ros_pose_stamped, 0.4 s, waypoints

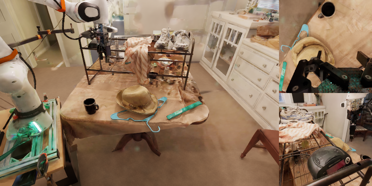R 444 90 302, -8 -14 -99, -19 97 -13, 89. Camera 270 -804 675, 35 74 -57, 91 -42 0
pose: {position: {x: 0.4442, y: 0.0903, z: 0.3025}, orientation: {x: 0.095, y: -0.992, z: 0.068, w: 0.046}}
gripper: {position: 0.0886}

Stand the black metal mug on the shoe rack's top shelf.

pose: {position: {x: 0.4374, y: 0.0829, z: 0.2884}, orientation: {x: 0.164, y: -0.984, z: 0.050, w: 0.058}}
